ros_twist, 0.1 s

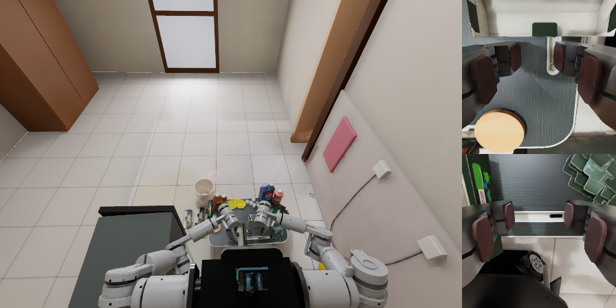R 437 -162 50, 0 0 -100, 0 -100 0, 83. L 438 -3 20, 0 -17 -99, -100 0 0, 58. Camera -86 66 1549, 65 -3 -76, -3 -100 2

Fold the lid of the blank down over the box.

right_twist: {linear: {x: 0.002, y: -0.006, z: -0.008}, angular: {x: 0.00, y: 0.00, z: 0.00}}
right_gripper: {position: 0.083}
left_twist: {linear: {x: 0.000, y: 0.000, z: 0.000}, angular: {x: 0.00, y: 0.00, z: 0.00}}
left_gripper: {position: 0.057}
